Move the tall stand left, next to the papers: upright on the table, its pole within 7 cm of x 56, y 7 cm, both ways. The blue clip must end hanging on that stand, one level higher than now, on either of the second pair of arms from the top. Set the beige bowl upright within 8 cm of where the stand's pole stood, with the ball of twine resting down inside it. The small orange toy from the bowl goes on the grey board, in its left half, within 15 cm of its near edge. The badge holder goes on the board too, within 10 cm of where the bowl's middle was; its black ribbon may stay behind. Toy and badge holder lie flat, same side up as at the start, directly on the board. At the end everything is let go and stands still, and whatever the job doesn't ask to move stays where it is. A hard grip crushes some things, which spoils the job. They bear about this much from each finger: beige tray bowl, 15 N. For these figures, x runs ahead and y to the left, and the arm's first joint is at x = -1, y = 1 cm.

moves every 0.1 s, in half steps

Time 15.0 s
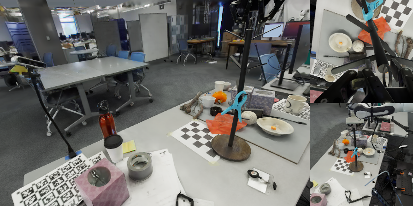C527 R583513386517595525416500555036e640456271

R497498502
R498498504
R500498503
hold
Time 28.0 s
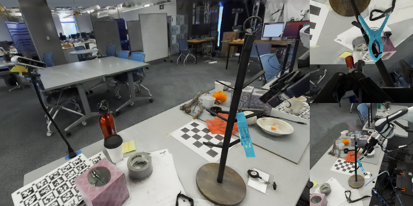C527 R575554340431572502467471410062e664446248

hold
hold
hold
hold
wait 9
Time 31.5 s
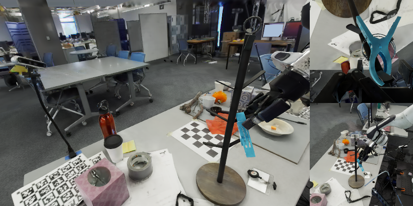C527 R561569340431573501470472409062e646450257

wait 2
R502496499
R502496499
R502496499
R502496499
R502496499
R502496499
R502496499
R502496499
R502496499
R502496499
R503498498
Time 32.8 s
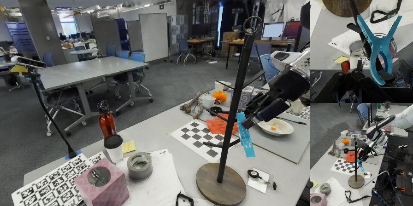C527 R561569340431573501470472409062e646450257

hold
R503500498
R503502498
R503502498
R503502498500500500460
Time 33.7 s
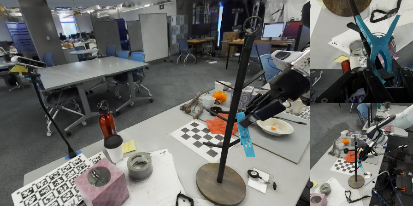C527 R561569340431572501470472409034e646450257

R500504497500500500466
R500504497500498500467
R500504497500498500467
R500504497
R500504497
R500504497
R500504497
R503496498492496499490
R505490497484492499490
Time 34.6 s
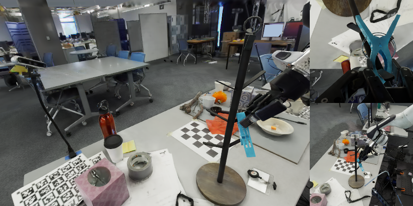C527 R561569340431572500471472409034e647450257

R509482499479490498490
R511476502475492496490
R513472505480494497490
R517470507488498497490
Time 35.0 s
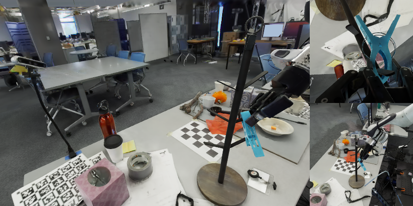C527 R564567338431572491476465409034e648449258

R523470505492500496490
R530468503495502496490
R534466500498502497490
R539466496
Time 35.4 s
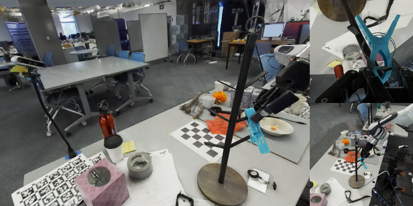C527 R568565339432573490477466409034e651449257

R541466495498502497490
R541466495499502498490
R541466495
R541466493499504498490
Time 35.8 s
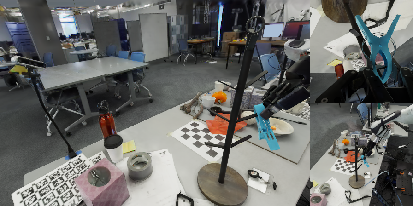C527 R573562338432573491478468408034e656447254

R541466493500502497490
R541466493
R543464494500502497490
R544462496500502497490
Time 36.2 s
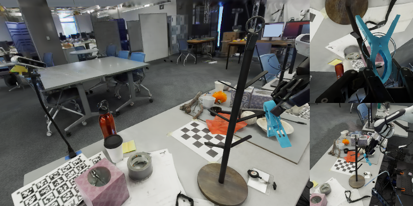C527 R579559337433573491479470407034e661447251

R536448509502490499490
R527436520503478500490
R515418538504462502490
R507408559507448503490
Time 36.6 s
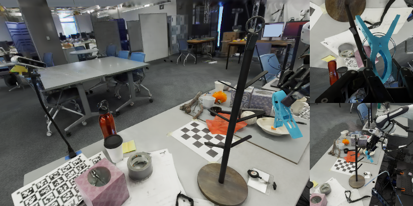C527 R582550338432572485493473404034e664446250

R504408571508442501490
R501418580509440499490
R492434572507450493490
R483446562506458491490
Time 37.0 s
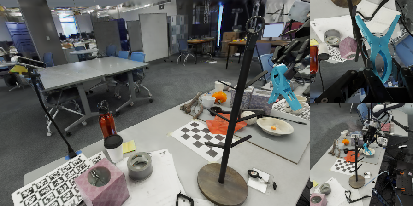C527 R582536345435570470520478404034e659448256

R479462542502472489490
R478472528502484489490
R488486521499492488490
R496492515500496490490
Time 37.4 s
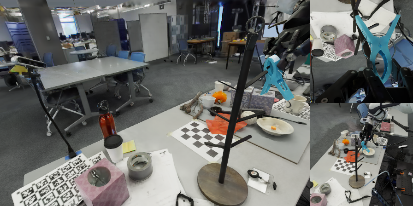C527 R579531348438571466528480406034e654449260

R501496512497498490490
R503498510497498490490
R503500510497498490490
R501500512499500491490
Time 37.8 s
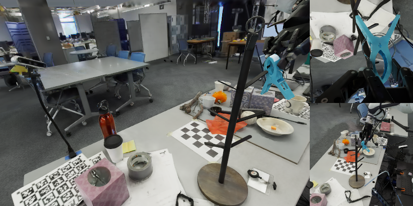C527 R579531348439572465529480407034e653449260

R501500512497500492490
R499500508497502492490
R499500506497502495490
hold
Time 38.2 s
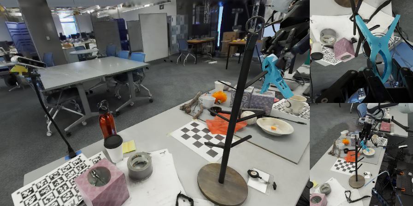C527 R579531349442573465529478407034e652450262

hold
hold
R503498498
R503498498
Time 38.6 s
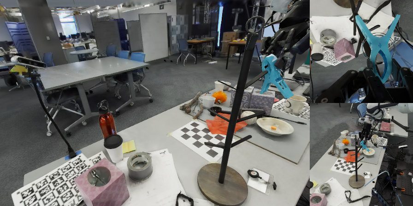C527 R579531349442573465528477407034e651450262

hold
hold
R500498497
R499498496
R500498497
R500498497
R500498497
R500498497
R500498497
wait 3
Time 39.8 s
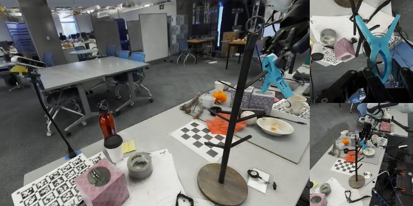C527 R579531349442573465528477407034e652450262

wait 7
R499502498
R499504496499502498490
R498506494498502497490
R497506492
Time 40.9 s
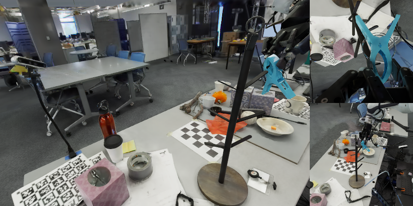C527 R579531348442573464528477407034e652450262

R493506493
R490506493
R484508494
R481510494
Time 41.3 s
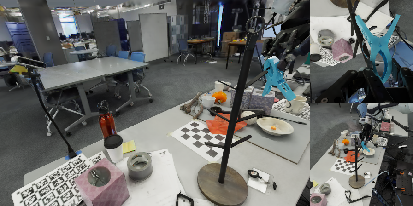C527 R579532347442573463529476407034e652450261

R475512496
R470514497499504496490
R466516497499506496490
R463518497499506496490
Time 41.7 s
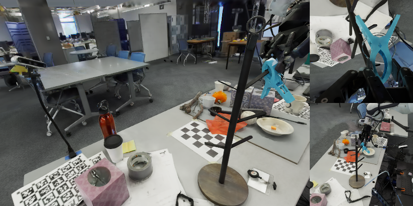C527 R577533346443573462529475408034e651450261

R455524495500506497490
R451526493
R445530492
R441530493
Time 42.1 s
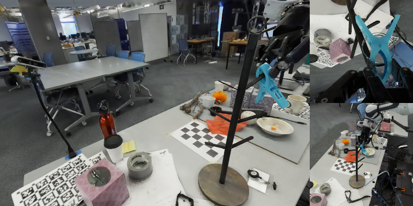C527 R572536343443573463529476408034e650450261

R445532495
R450534496
R460534499
R467532502499506498490
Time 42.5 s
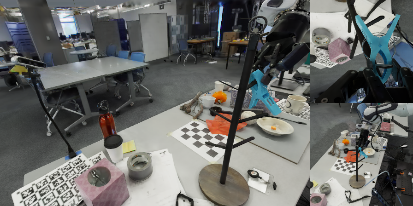C527 R567539341443573463529476408034e649450261

R473524504
R479518508
R481514508
R483512510
R483512510
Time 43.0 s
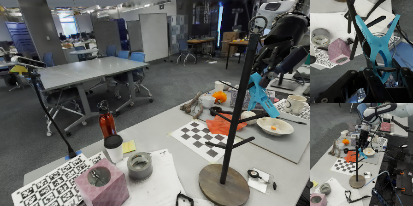C527 R566540341443573463529475408034e648451261

R483512510
R484510509
R490508507
R495504506
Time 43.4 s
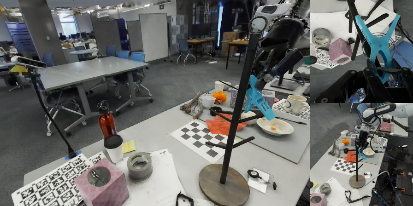C527 R564542341443573463527475407034e647451262

R499500508
R500498507
R501498504
R501498504
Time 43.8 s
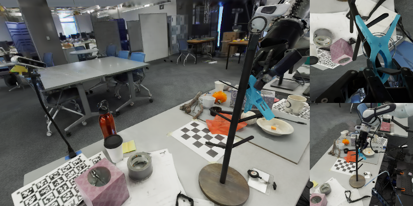C527 R563542342443574464527475407034e647451262

hold
hold
hold
hold
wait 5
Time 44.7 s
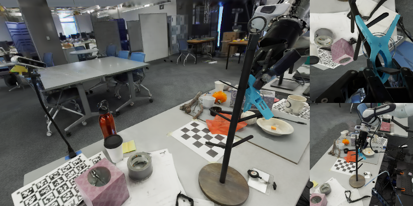C527 R563542342443574464526475407034e647451262

R500500497500500500527
R500500497500500500527
R500500497500500500527
R500500497500500500519
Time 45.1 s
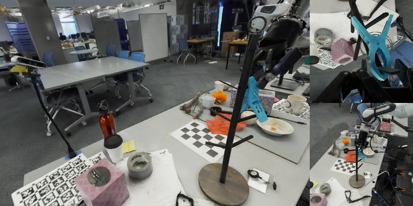C527 R563542342443574464526475407055e647451262

R500500497500500500510
hold
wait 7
R517480507
R533460518
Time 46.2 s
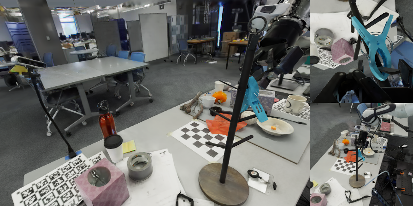C527 R564542343442574465526476407060e647451262

R553438529
R569422534
R591436545499512491500
R606456552498528484500
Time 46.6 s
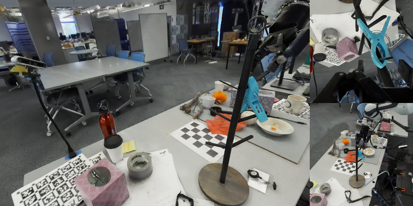C527 R573533350441574468521476405060e650450262

R608492548495548476500
R601520541496564471500
R593542534497574468500
R588550523497578468500
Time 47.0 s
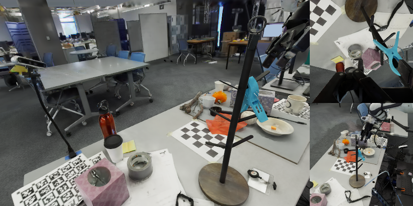C527 R588535360445582485486473405060e656448258

R586552520497580468494
R586550520498580467494
R584548521500580468494
R585550526500580468500
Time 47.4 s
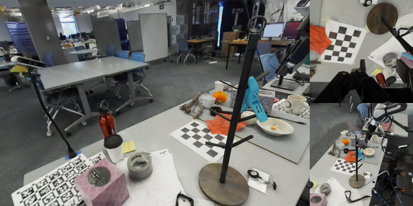C527 R601544365458591504443478421054e661447254

R587554529498580470500
R589558535498580470500
R589566542496582471500
R589574549496582473500
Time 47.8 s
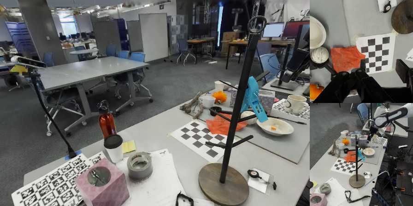C527 R614551371477596516413487453053e661447254

R587588560493584476495
R587600570491584477495
R587614583489584481493
R584622597487584485500
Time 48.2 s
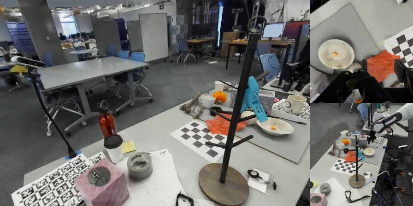C527 R626565378492598516400493495047e654450263

R584632610487584489489
R579640618487584495491
R576646620486582498493
R574648621487580499500
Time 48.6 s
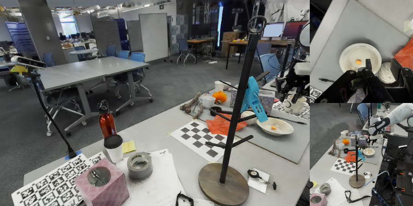C527 R639584391499599511408495539037e644461281

R572648621486580500500
R568648616484580502500
R557634607483572504500
R548624598483566504500
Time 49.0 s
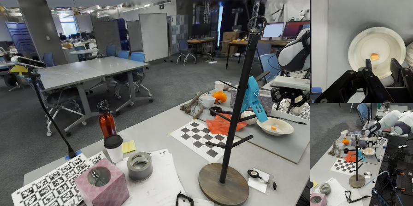C527 R650604405502600505432497573037e640479299

R533594577488548504500
R519568560490534503500
R504540539492518503500
R492518523495510503500
